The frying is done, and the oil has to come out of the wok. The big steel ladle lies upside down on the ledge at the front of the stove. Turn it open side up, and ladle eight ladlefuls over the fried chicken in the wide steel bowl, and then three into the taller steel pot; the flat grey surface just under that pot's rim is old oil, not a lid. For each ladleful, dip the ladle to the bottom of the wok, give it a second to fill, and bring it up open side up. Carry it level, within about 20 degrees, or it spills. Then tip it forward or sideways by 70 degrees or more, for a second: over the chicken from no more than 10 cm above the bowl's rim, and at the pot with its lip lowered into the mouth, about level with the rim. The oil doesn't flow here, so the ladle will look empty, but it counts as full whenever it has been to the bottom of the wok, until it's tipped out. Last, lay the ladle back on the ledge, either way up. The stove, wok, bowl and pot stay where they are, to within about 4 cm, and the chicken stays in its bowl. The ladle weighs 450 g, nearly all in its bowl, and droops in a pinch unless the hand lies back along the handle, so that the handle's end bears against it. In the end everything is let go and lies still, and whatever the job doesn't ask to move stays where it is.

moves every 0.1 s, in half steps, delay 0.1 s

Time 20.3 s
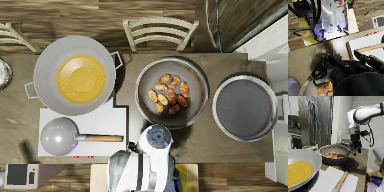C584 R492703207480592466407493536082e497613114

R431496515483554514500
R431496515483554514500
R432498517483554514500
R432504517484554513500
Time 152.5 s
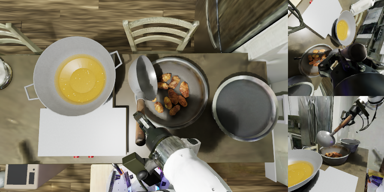C584 R490646249457579544448439560031e504619102

R430490527509490458490
R426498527512490459490
R425504525515490460490
R425508525516488462490
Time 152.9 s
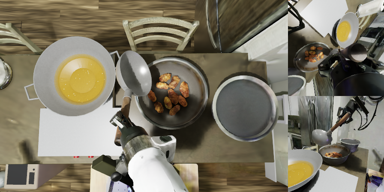C584 R475645250469584545431448550031e501618103

R428510523516490464490
R429518521518490463490
R428526519521490463490
R431530515521490463490
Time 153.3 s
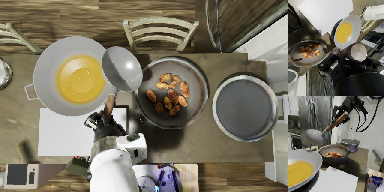C584 R461646250477585548420456540031e499618103

R433538512522490465490
R436544508523490467490
R442548507523490467490
R446554505526490468490
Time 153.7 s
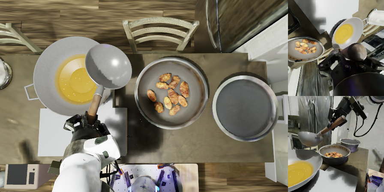C584 R449651250484584552412464531031e497618103

R446558502527490469490
R451558502525490470490
R451560497525488470490
R452562496523488471490
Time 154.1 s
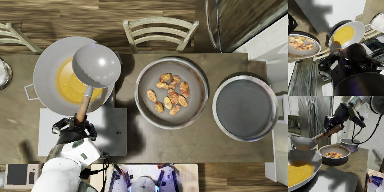C584 R438660248489581557406473521031e494618102

R453560498523486471490
R455562497519484472490
R453566498516482471490
R457564501514482472490
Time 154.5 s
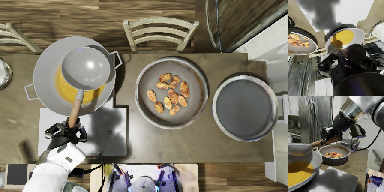C584 R427671244493579561402485509031e492618102

R461572503511480474490
R467574507507480476490
R475572509505480477490
R486558512506484481490
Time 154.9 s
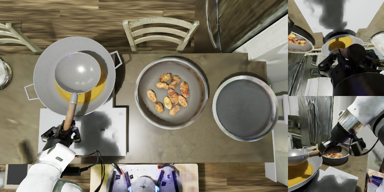C584 R420681242495580560400494499031e490617105

R495550516501484486490
R505542518499482489490
R508538518497482490490
R509536516496484493490
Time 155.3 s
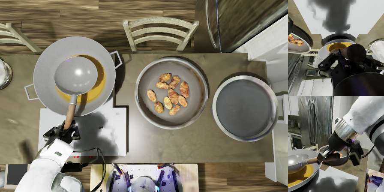C584 R419687243494582556400498493031e490615109

R507530512497486495490
R504522511500490496490
R504518511501492497490
R504516511501492497490
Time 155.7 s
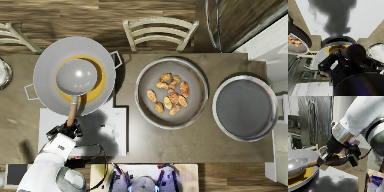C584 R419691243494585553401499490031e490614113

R502518512499494498490
R502518512499494498490
R502514512501494497490
R501512511
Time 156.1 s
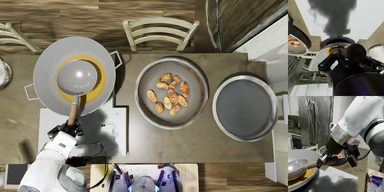C584 R420692244493586551401499488031e490614114

R502512508
R502512508
R502512508
R502512508
R502512508
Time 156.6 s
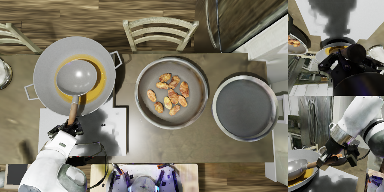C584 R419692244492586551401499487031e490613115

R503512505
R505510504
R505510502
R507508501
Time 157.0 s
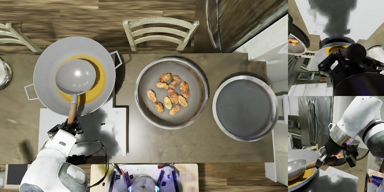C584 R419693245492585552401500486031e490613116

R508508498
R508506498
R508506498
R506506499
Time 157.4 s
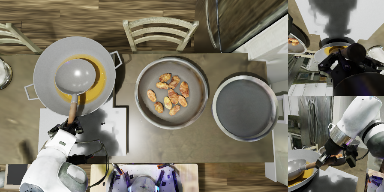C584 R419693245492585552401500485031e490613116

R506504499
R504502500
hold
hold
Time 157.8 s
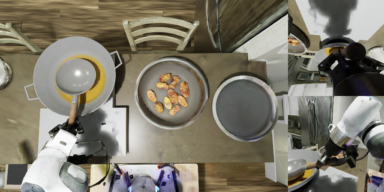C584 R419694245493586551401500486031e490613116

hold
hold
hold
hold
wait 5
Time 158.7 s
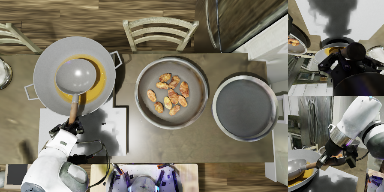C584 R420694245493585551401500486031e490613116

R502472499503504501490
R499448498505508502490
R507404501512520500490
R513366502520532498490
R530354509524536498490
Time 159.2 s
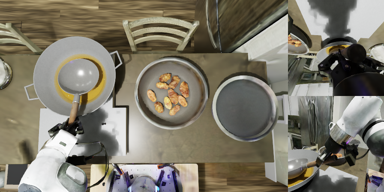C584 R422688246497585553400500495031e489614113

R543356513529536498490
R561380515526534497490
R572402515523534496490
R578420514518532495490
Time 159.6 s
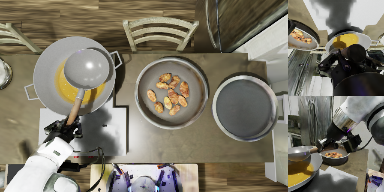C584 R432673249510579561401500516031e486617106

R580428513513530495490
R579432511511530496490
R582442508510530497490
R584452507508530498490
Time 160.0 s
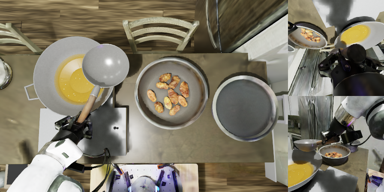C584 R446669252521577560405500533031e483619103

R584460504507530496490
R584476499507530496490
R585488497507530496490
R584500490507530496490
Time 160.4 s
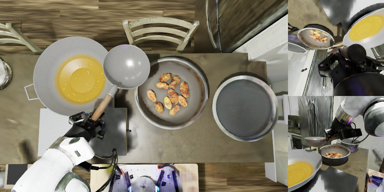C584 R460670253531577556412500548031e480620103

R578516489508530498490
R572526486509530500490
R565532485509530500490
R557540487511528503490
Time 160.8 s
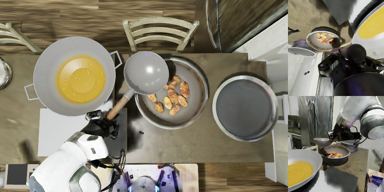C584 R471677252538578550421499561031e477621103

R550546491513526507490
R550530491515524519490
R552514490515520531490
R553478485514514542490
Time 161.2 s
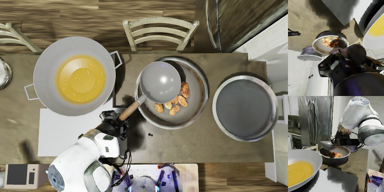C584 R482687249538581544434490575031e477621102

R554450482515506551490
R549430477514498554490
R541424475515492556490
R537422475513488557490
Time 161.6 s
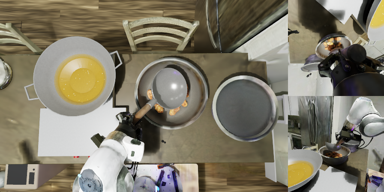C584 R495681247518587545445471578031e484622097

R535424476511488558490
R533426477511488558490
R532424483509488559490
R532422487509488559490
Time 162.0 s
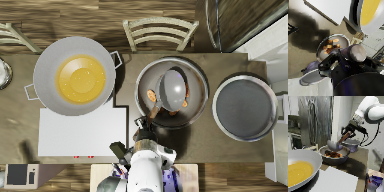C584 R504675244496588548455456578031e491623093

R533420493509486559490
R536422499512486559490
R533426502513488557490
R518436508510488543490
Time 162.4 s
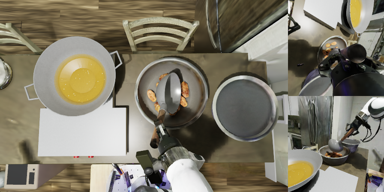C584 R514669241472582550470443577031e499624092

R512442514510488538490
R507446517509488534490
R506448519510488531490
R506450519511488528490
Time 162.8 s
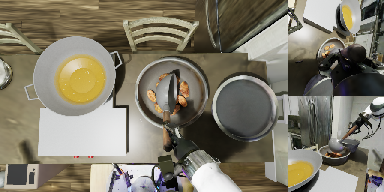C584 R519667240459576551480438576031e504624093

R501450518511488524490
R496452518510488522490
R494452517512488521490
R494454517512488521490
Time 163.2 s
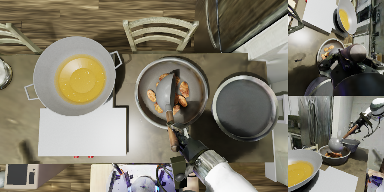C584 R523666240452572551485436576031e507623095

R495454516512490521490
R495454516511490519490
R491454516510490515490
R485454518511488512490
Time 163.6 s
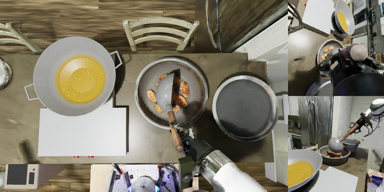C584 R525666240449569551489436576031e508623095

R480454518512488509490
R478456519512488509490
R479456516512490509490
R479458516511490508490
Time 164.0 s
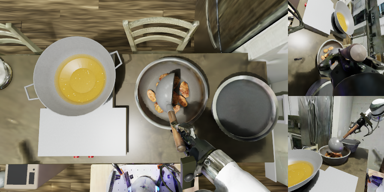C584 R524664240447567552489434574031e510622096

R483462514508492507490
R489476508505494504490
R496488505
hold
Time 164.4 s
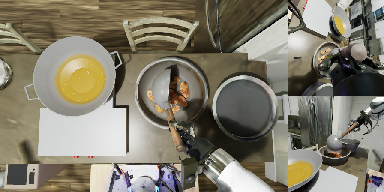C584 R522660242443564552488432572031e511622097

hold
hold
hold
hold
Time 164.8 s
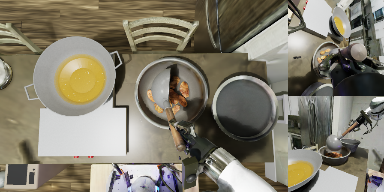C584 R523660242443564551488432572031e511622098

hold
R485498506502498495490
R472494511501494490490
R446486523501490481490
R428480531501486472490
R422478536502486467490
R427476538503488464490
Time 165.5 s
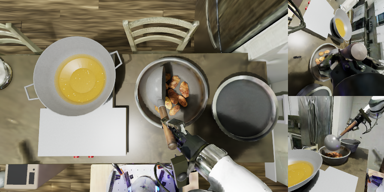C584 R512657244444568547476432570031e510621099

R433474537502490462490
R439466534504492461490
R440458533507492462490
R440454533508492461490
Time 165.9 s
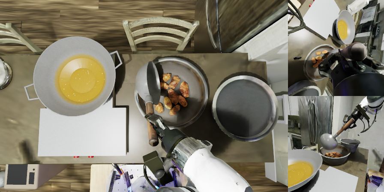C584 R499652247452576543458437565031e508619101

R441454530510490460490
R437462530510490460490
R433470528512490459490
R430484527513490461490
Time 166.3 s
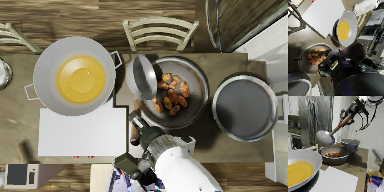C584 R485645249462582542440443557031e506618103

R429492528516490462490
R426500527517490461490
R424504528520492462490
R428506526521492463490
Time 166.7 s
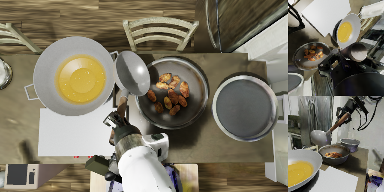C584 R471645250472585544427452548031e503617104

R426512523522492465490
R428520519524490464490
R431524515525490466490
R432534513526490468490
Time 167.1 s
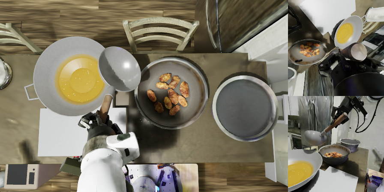C584 R458648250480586547416460537031e500617104

R435540511527490467490
R439542509528490468490
R442548507529490470490
R443552504529490470490
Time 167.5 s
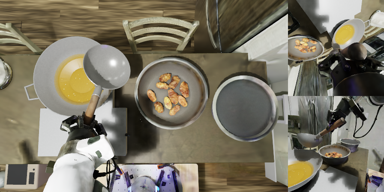C584 R447654249487584552410468528031e498617104

R446554502528490473490
R447556499527488474490
R449556498526486472490
R453554501524486473490
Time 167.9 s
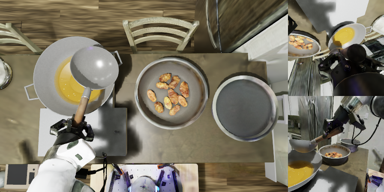C584 R435664247492581558404478517031e495618103

R451556502522484474490
R451560502520482473490
R454560503518482474490
R459568504514480476490
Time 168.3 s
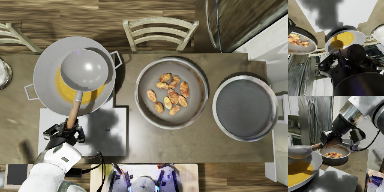C584 R425673244495580560401489507031e493617104

R467570507511478478490
R475568509509480479490
R484552513508482482490
R493544516504482486490
